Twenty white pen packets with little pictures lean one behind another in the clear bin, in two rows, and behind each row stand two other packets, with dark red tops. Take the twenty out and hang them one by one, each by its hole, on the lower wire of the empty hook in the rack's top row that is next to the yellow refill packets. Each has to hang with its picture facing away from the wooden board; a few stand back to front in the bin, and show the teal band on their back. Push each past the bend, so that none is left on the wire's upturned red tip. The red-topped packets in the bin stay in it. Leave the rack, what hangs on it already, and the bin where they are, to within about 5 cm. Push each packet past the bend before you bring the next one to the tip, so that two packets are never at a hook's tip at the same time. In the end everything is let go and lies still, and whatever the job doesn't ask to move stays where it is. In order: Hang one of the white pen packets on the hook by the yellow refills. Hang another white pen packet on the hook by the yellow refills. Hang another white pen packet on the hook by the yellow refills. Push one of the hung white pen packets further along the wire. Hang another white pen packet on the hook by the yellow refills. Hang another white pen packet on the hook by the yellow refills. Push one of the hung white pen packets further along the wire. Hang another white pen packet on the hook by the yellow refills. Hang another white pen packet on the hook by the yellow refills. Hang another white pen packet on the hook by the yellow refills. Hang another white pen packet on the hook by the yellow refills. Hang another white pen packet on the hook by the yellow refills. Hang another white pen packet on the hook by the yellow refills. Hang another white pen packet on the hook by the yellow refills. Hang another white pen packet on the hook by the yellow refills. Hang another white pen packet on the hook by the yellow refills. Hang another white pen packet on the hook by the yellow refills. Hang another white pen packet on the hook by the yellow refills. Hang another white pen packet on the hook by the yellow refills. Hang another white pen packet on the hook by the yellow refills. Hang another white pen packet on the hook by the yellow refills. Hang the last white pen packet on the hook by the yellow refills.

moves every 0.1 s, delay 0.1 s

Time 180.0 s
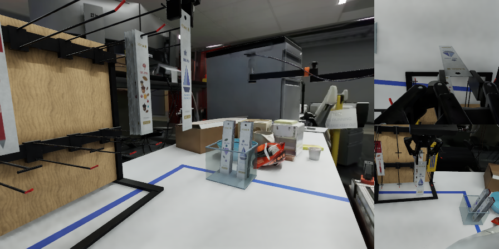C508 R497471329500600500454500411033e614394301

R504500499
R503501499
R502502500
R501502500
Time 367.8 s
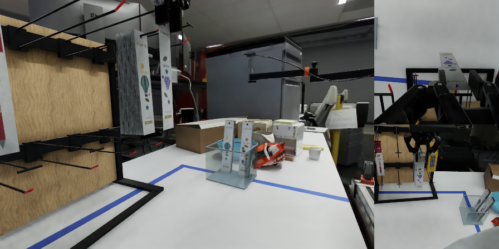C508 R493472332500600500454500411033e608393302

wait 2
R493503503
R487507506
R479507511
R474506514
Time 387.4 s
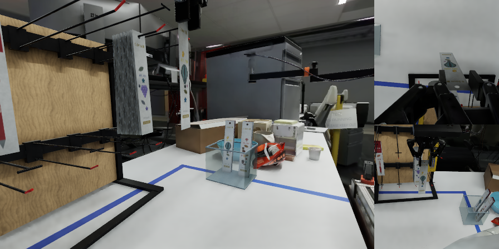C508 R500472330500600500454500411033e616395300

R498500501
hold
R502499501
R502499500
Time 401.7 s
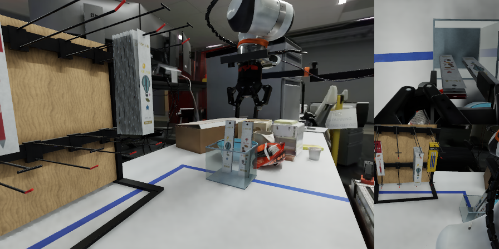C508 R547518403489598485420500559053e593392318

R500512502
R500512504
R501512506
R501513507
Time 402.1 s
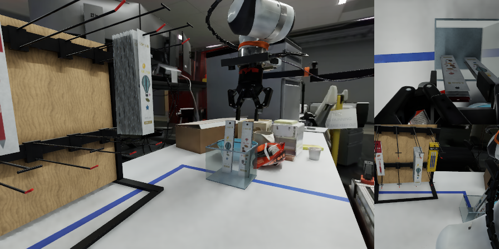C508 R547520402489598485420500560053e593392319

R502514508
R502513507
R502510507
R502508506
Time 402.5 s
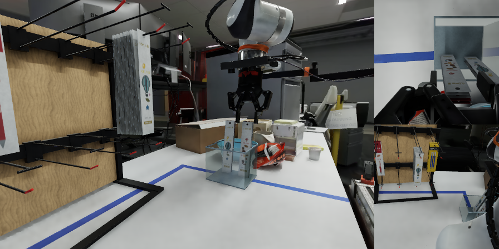C508 R547523403489598485420500560053e592392320

R502506506
R502505506
R502505506
R501504505
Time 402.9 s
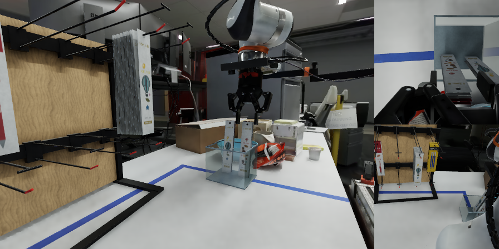C508 R547523403489598485420500560053e591392321

R501503505
R499501504
R499499503
R499498502
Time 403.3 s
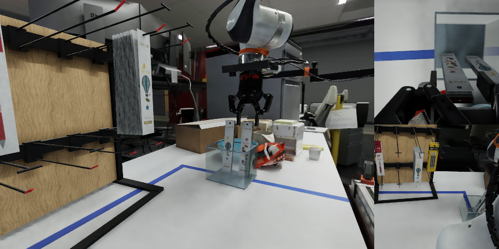C508 R548525404489598485419500559053e590392322

R499498501
hold
hold
R500500498
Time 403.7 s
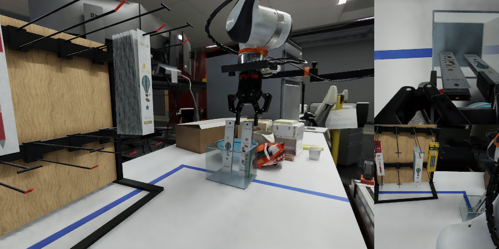C508 R548524405489598485419500559053e590392322

R500500498
R500500498
R500500498
R500500498
R500500498
R500500498
R500500498
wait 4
R500500499500500500460
R501500499500500500460
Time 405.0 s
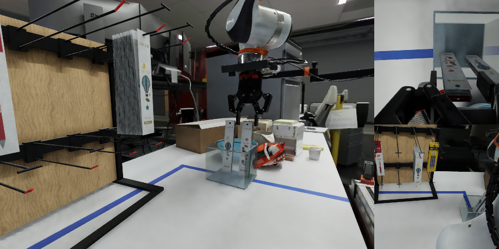C508 R548524405489598485419500559052e590392322

R501500500500500500460
R501500500500500500460
R501500500500500500467
R500500500500500500467
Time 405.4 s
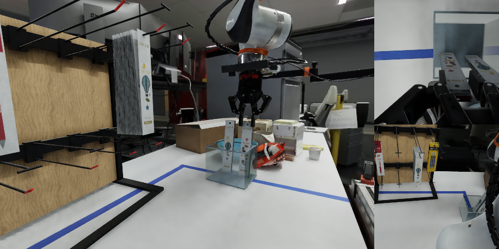C508 R548524404489598485419500559033e590392322

R501500500500500500467
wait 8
R499494499
R499488499
R499474499
R499460499
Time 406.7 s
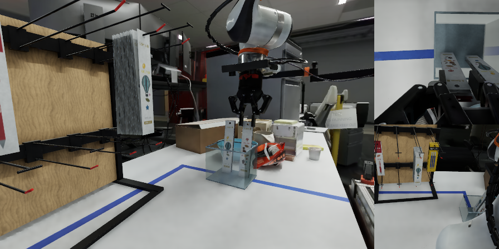C508 R548523404489598484419501559033e591392321

R500442500
R502430501
R503424500502500499490
R504423499502498498490
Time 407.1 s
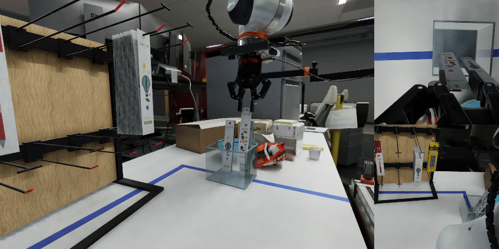C508 R547506404487598483418500558033e596392315

R503435492503491497490
R501447487504484496490
R497460479505479496490
R495468474505475496490
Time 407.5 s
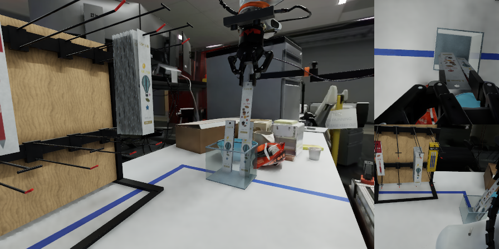C508 R547490401489598483413499550033e602392308

R494475469505474497490
R494479466505473497490
R493483463506473498490
R493487461506473498490
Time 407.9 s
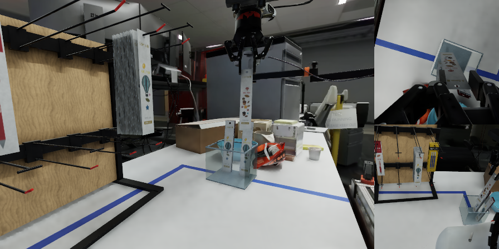C508 R544482392495598483403499525033e607392302

R493489460507473498490
R492490460507473498490
R491490461507473499490
R489491462507473499490
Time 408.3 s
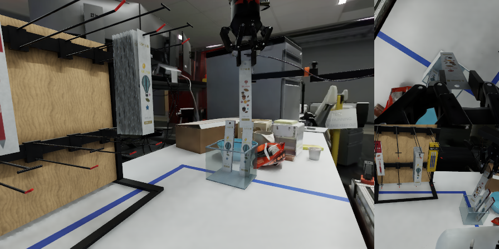C508 R539478379500599485400499495033e613394296

R488491464507473500490
R487492465507473500490
R485493466507473500490
R484493467507474500490
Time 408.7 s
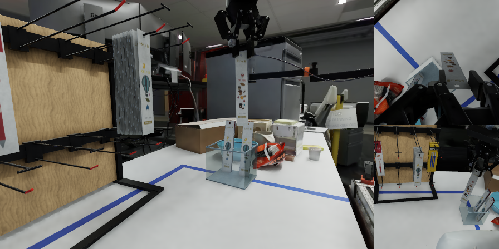C508 R533476369501599488404498471033e618396294

R483494468507474500490
R482494469507473500490
R481494469507473501490
R480495470506473501490
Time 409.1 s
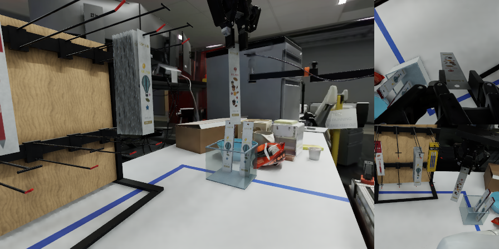C508 R526473357502600492418498443033e622398294

R479495470506474502490
R478495470506474502490
R476496470506474503490
R474496470505473504490
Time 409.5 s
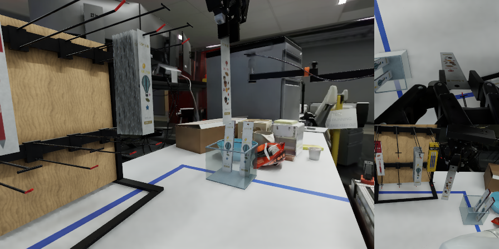C508 R520472347503600495436498423033e625398296

R471496468505479504490
R469497468504485504490
R469497470503491504490
R475498481503495503490
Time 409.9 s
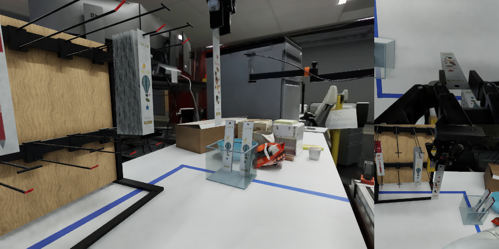C508 R514471336502600498452499412033e625398298

R473499489502498502490
R471500494502500502490
R468500495
R469501495
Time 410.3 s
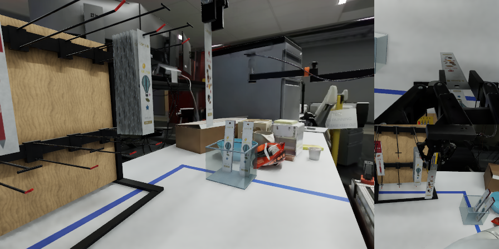C508 R510471333502600498454499411033e624397298

R471500495502502502490
R474500496502502502490
R476499496502502502490
R477499496502502502490
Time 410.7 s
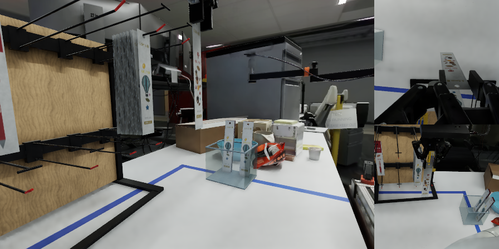C508 R505472332502600498455499411033e619396300

R477499496502502502490
R478499496502502502490
R481500497502502502490
R484500498502502502490
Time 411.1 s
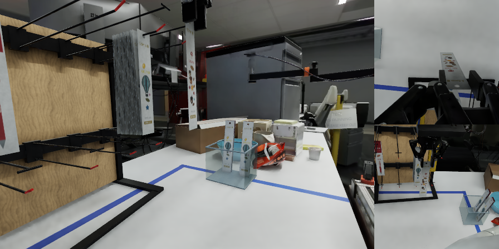C508 R503472331502600498455500410033e617395300

R486499499502503503490
R486499499502503503490
R487499499502503503490
R490499499
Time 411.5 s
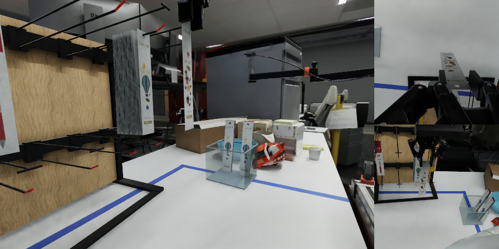C508 R501472331501600499454500411033e616395300

R493500500
R496500501
R499500502
R500500502
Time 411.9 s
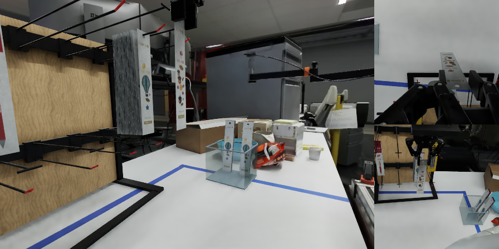C508 R499472330500600500453500412033e615394300

R501500502
hold
hold
hold
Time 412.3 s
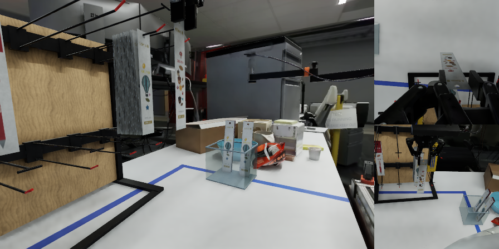C508 R499472331500600500453500412033e615394300

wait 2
R497500501
R494500502
R490500503
R488500503
R490501503
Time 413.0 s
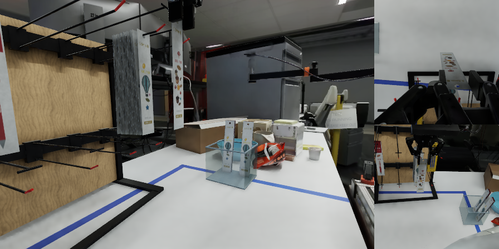C508 R498471331499600500453500412033e614394300

R490501503
R490501503
R491500502
R490500503
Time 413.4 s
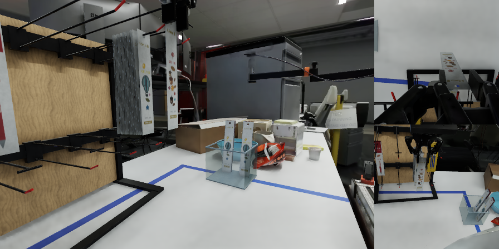C508 R495472332500600500453500412033e612393301

R490500503
R492500503
R494500503
R496500502
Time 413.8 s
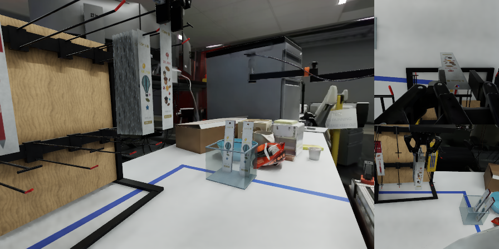C508 R493472332500600500453500412033e609393302

R497500502
R498500501
hold
hold
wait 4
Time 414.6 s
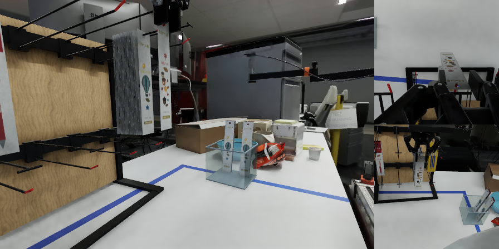C508 R492472332500600500453500412033e607392302

hold
R494503504
R488507507
R479507511
R474506515
R472504516
R472502517
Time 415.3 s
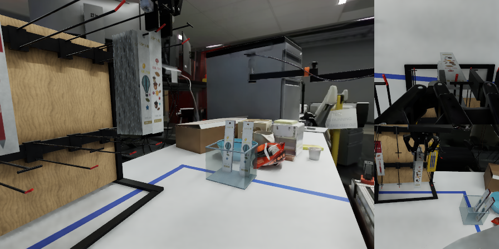C508 R486473335499600500453499412033e603392304

R481502512
R489502508
R496502504
R500501502
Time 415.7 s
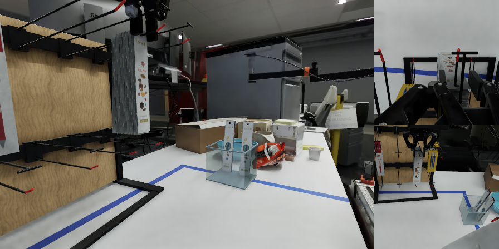C508 R481474338499600500453499412033e597391306

R502501501501499499520
R503500501500499499520
R503501500500499499520
R503501499500500499514
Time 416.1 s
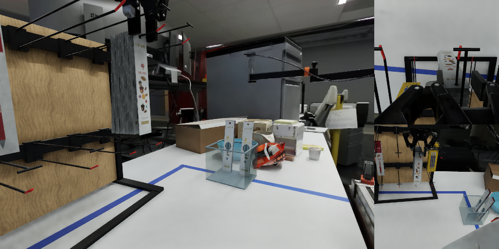C508 R481474338499600500453500412047e596391306

R503501499500500499505
R503501499
R512500494
R522500489
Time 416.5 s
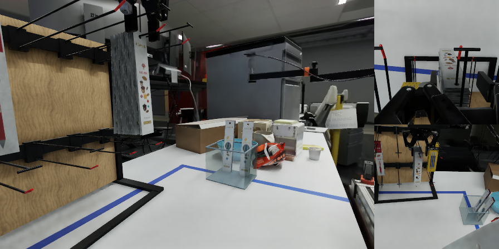C508 R481474338500600500454500411053e597391306

R535499483
R546498478
R547497477
R552497478500506501500
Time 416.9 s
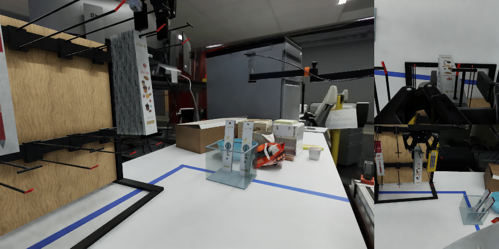C508 R488474334502600500455501411053e603392304

R555500479499510501500
R553502481499512501500
R554506488498516501500
R554508495498520501500
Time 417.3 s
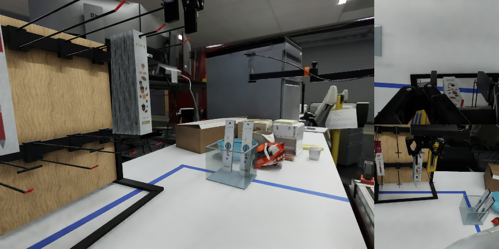C508 R501473331503600501448502414053e615395300

R549509499498520501500
R546512508497521501500
R544514515497522501500
R539514516497521501500
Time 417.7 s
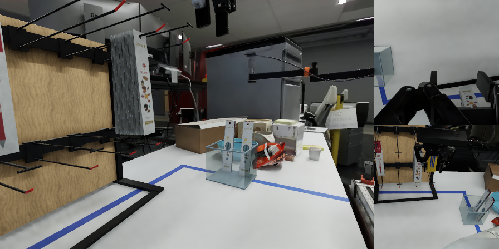C508 R512475333503600500436502423053e624398296

R537516520497522500500
R536516523498522500500
R532515522498520500500
R531515527499521500500
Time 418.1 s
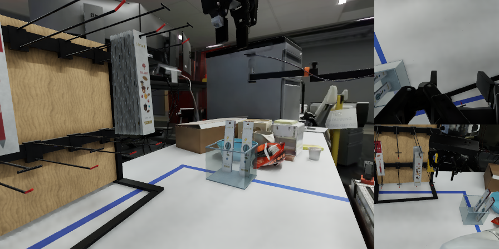C508 R521479340503600496422500437053e628400292

R529516531499522500500
R525515530500521500500
R521516534500521500500
R517517538500522500500
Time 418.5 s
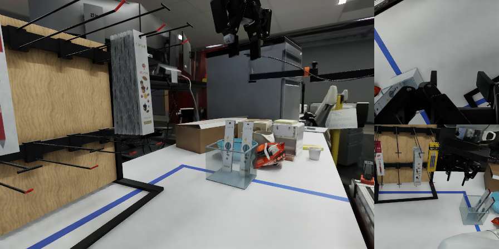C508 R529482349504600493412500453053e627401290

R513517536500520500500
R510518540500521500500
R507519543500522500500
R504517540500520500500
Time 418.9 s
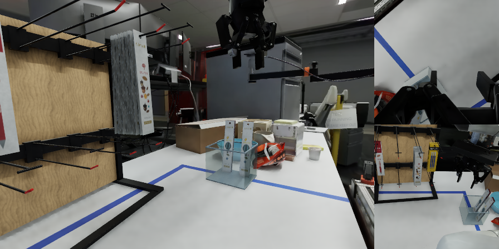C508 R534486360503600491405500470053e623399290

R502515543500521499500
R499514547499522499500
R498511544500520499500
R496512547499521499500
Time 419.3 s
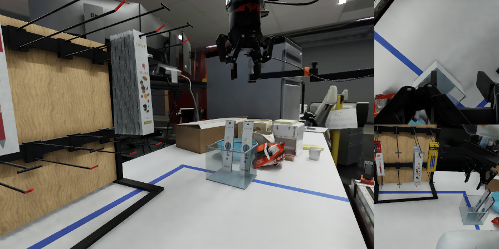C508 R536491372501599489400500490053e615395294

R494513548499522500500
R493512544499521500500
R492512545498521500500
R490513546497523501500
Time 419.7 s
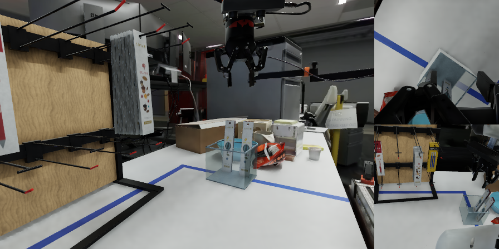C508 R536494383500599489400501506053e608393301

R489511542498521502500
R489515544498522502500
R490518545498523502500
R490517540498521502500
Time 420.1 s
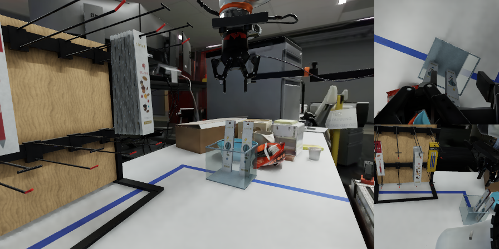C508 R535499397498599487404501527053e598391310

R492523539497522502500
R493526536497522502500
R494528533498521503500
R495528527499518502500
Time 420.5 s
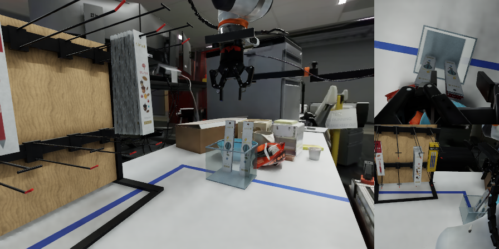C508 R534506406495599486410501544053e591392319

R496525520499514502500
R496520514499512502500
R496516511499510503500
R496512510500509503500
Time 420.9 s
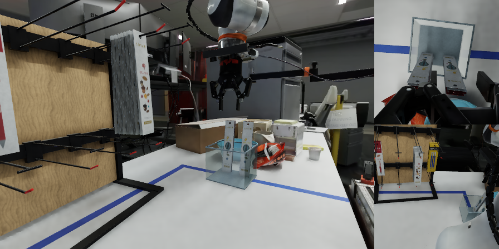C508 R535513411494599485414502552053e586393324

R497510509500508503500
R497509508500508503500
R497509507500507503500
R497509507500507502500
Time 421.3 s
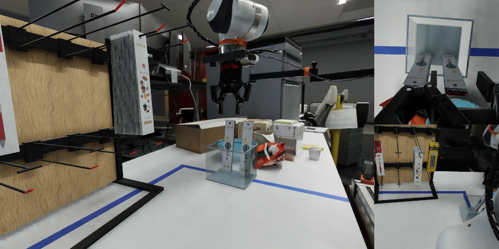C508 R535516412493599485416502555053e585394326

R497508506500507502500
R497505505500506502500
R497503505500506503500
R497501504500505503500
